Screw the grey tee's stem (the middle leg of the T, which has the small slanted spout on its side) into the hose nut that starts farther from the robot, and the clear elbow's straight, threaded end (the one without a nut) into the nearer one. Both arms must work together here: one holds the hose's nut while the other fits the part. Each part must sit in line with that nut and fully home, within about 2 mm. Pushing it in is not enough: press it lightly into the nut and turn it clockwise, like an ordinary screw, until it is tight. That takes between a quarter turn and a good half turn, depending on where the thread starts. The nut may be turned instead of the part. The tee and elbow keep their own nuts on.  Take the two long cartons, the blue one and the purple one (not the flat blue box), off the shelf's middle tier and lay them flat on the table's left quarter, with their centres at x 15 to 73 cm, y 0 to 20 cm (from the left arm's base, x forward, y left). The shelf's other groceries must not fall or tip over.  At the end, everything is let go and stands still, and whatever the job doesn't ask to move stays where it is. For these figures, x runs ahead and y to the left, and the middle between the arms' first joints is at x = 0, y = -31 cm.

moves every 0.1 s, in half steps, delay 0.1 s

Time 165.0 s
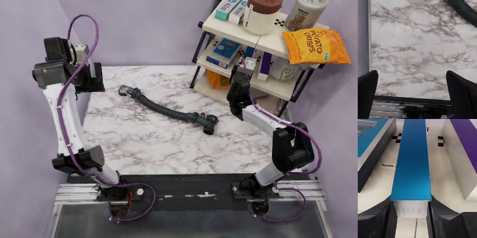C561 R574672407537504593593498463033 L416652367495579561600500509086

R489482415507496502490
R492482426508498504490
R492480418508494504490
R490480417508492504490
R495486429505492503490
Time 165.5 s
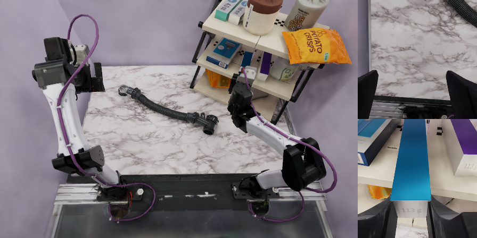C561 R571671394532504595595497468033 L416652367495579561600500509086

R493480420508488504490
R493482417508486504490
R492492431505488503490
R492488426505482503490
R495486423505476503490
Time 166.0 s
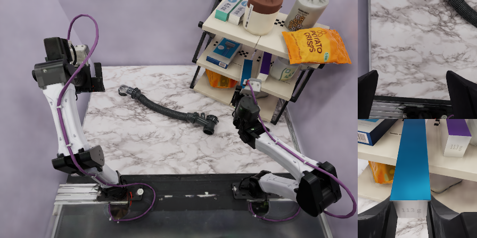C561 R571669380525504597597498475033 L416652367495579561600500509086

R494498434504478502490
R496496427504472502490
R496496427503466503490
R494508440500468500490
R489506437501464502490
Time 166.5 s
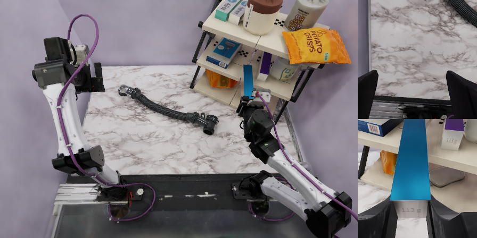C561 R572667367511502599599500489032 L416652367495579561600500509086

R480510441500462500490
R452520446497454500490
R429522453497450500490
R406518469500450500490
R391518482501450502490
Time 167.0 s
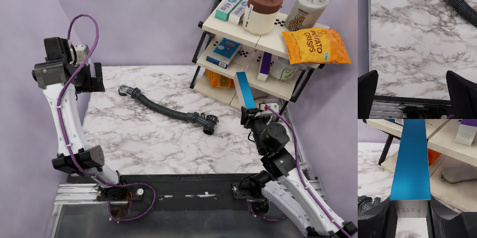C561 R568666356489502599599500511032 L416652367495579561600500509086

R403514490503458503490
R407506495504464505490
R408494496509466508490
R411482496515468511490
R405478496517468514490
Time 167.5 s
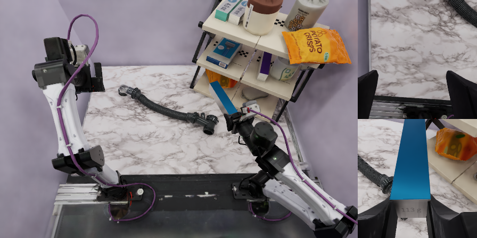C561 R551674353464511593593498537032 L416652367495579561600500509086

R407478497517468517490
R402478496517468517490
R400478495517466517490
R397476492518466519490
R396474491520466520490
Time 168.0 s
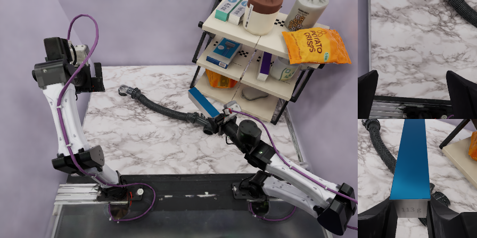C561 R534679353447514583584498554032 L416652367495579561600500509086

R423466492520476520490
R423464492518476521490
R420464492518474521490
R404472492518470521490
R421466490517474520490
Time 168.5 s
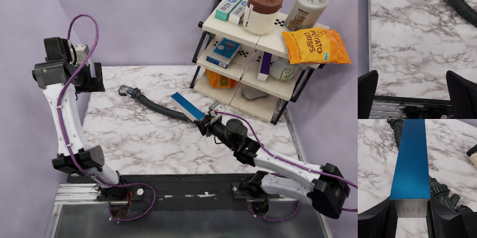C561 R519685353434515574574500567032 L416652367495579561600500509086

R419454490519474523490
R415442493520474527490
R398444494522470529490
R414442494520474527490
R413440492522474529490
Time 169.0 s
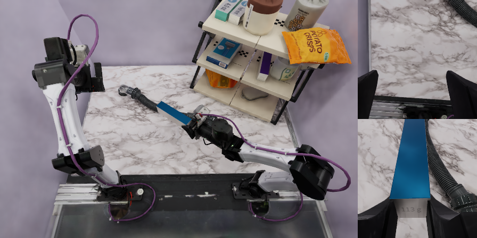C561 R506694352424518562563501577032 L416652367495579561600500509086

R410438492522474529490
R396442494522472529490
R411444491520476527490
R414448488520474527490
R412448488520474527490
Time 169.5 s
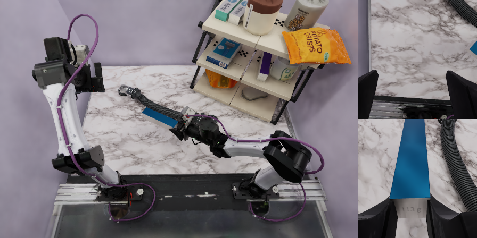C561 R492699351416518551552503585032 L416652367495579561600500509086

R399452491520472527490
R413448490520476527490
R415454485519476526490
R415456485518476527490
R400460487518476527490
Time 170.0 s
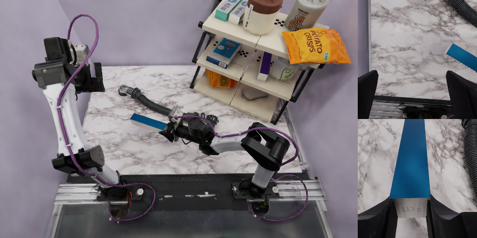C561 R479705351410516540541504591032 L416652367495579561600500509086

R420456486518480524490
R423462483516482523490
R422462485516484523490
R407468489516484526490
R403480487516484523490
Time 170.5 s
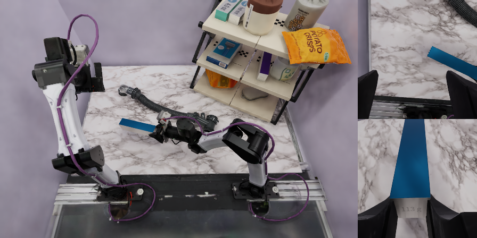C561 R466711350406515531532505595032 L416652367495579561600500509086

R405486483515484521490
R408484483515484521490
R406480485514484522490
R406480485514484522490
R409480485514486522490
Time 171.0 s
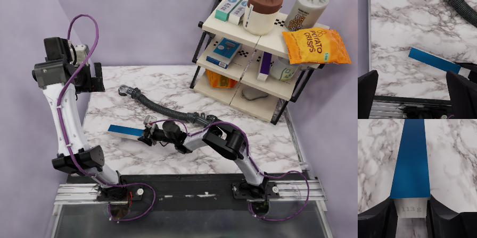C561 R450721350404514524525505597032 L416652367495579561600500509086

R415486483512486521490
R424488481511486519490
R435488482511488517490
R455484480509490514490
R466490479507492512490
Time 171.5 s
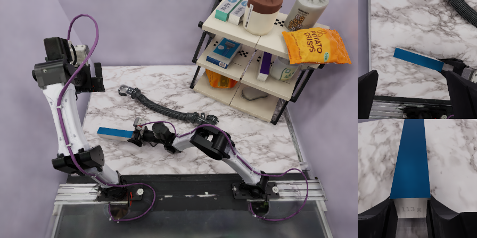C561 R437726350402509518519504598032 L416652367495579561600500509086

R474496478506492510490
R475502479506492510490
R478504477506494508490
R484506477505494506490
R488510476504494505490
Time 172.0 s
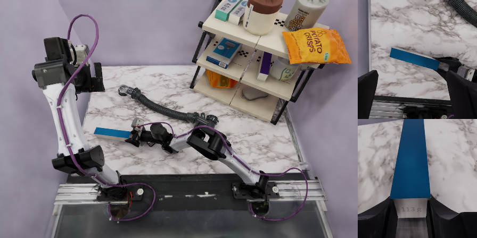C561 R434727351402506517517503598032 L416652367495579561600500509086

R489514475504494505490
R489516475503496503490
R492516475
R492518475
R492516475
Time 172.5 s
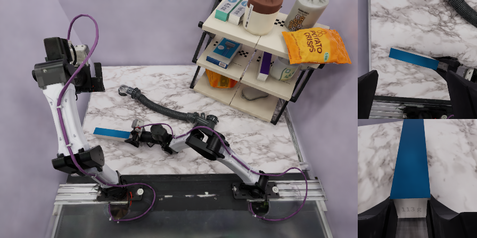C561 R433728351402504517517502599032 L416652367495579561600500509086

R492516475
R494516477
R495516475
R495514475
R494514477
